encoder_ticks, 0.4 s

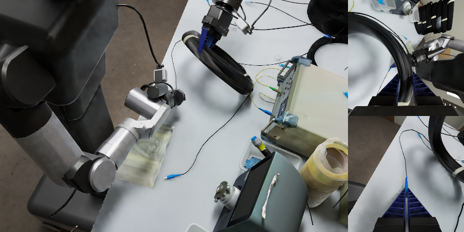R joints -34 -14 70 -92 -34 41 -127, 202 199 36, 3 75 -67, 93 23 29, 7. L joints -21 67 -11 -82 120 95 112, 281 253 232, -16 -80 -58, -36 -50 79, 30. Camera 407 -479 1004, -16 52 -84, 96 29 0
1656,1886,2850,1005,1657,2510,605,7,1811,2806,1924,1114,3415,3132,3322,30

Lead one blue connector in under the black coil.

1587,1919,2877,1109,1659,2413,550,0,1811,2806,1924,1114,3415,3132,3322,0
